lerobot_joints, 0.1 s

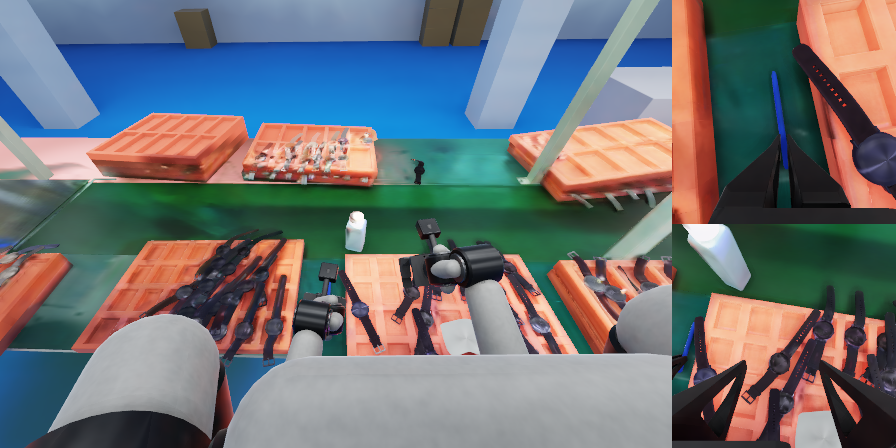R joints 24 12 -10 -141 1 81 1, 449 -143 123, 54 8 -83, 15 -99 0, 89. L joints 34 7 -17 -126 -14 60 -2, 411 88 14, 54 -10 -84, -19 -98 -1, 8. Torso joints 703. Base. Camera 64 58 683, 70 1 -72, 0 -100 -2
{"right_j1.pos": 23.8, "right_j2.pos": 11.7, "right_j3.pos": -9.7, "right_j4.pos": -140.6, "right_j5.pos": 0.7, "right_j6.pos": 80.7, "right_j7.pos": 1.2, "right_grip.pos": 99, "left_j1.pos": 34.4, "left_j2.pos": 7.0, "left_j3.pos": -16.7, "left_j4.pos": -126.1, "left_j5.pos": -14.0, "left_j6.pos": 59.8, "left_j7.pos": -1.9, "left_grip.pos": 8, "t1.pos": 702.8, "forward.pos": 0.0, "left.pos": 0.0, "turn_left.pos": 0.0}

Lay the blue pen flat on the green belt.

{"right_j1.pos": 23.8, "right_j2.pos": 11.7, "right_j3.pos": -9.7, "right_j4.pos": -140.6, "right_j5.pos": 0.7, "right_j6.pos": 80.7, "right_j7.pos": 1.2, "right_grip.pos": 99, "left_j1.pos": 34.4, "left_j2.pos": 6.9, "left_j3.pos": -16.7, "left_j4.pos": -125.9, "left_j5.pos": -14.0, "left_j6.pos": 60.0, "left_j7.pos": -1.9, "left_grip.pos": 0, "t1.pos": 702.8, "forward.pos": 0.0, "left.pos": 0.0, "turn_left.pos": 0.0}
